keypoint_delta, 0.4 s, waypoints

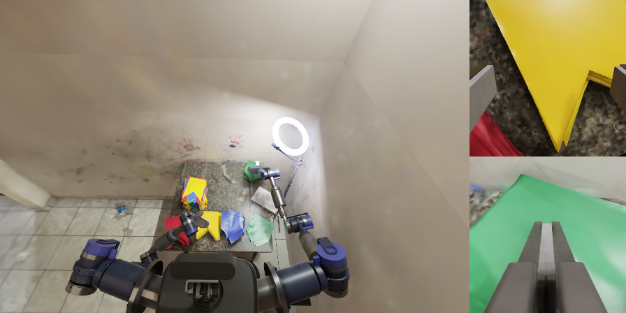R 191 1270 926, -10 68 73, 99 4 10, 0. L -195 1225 453, 12 95 29, 89 3 -45, 68. Camera 1356, 1 78 63, 100 -2 0

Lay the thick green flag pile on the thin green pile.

R502503503502497503502495503 L500500500496500502504500498
